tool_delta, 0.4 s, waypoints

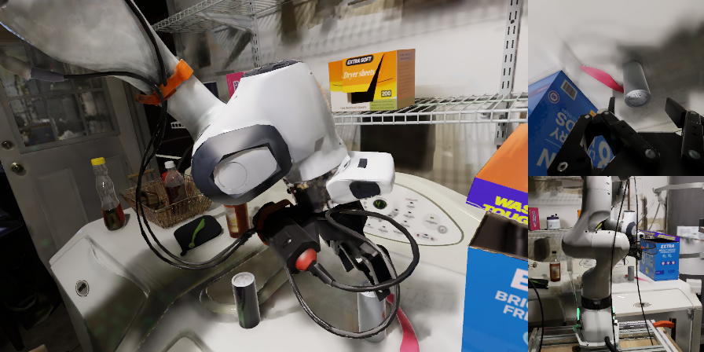R 118 307 395, 32 94 12, -34 -1 94, 74. Camera 412, -4 29 96, 99 13 0

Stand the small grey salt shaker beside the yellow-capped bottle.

R498500502500500499501
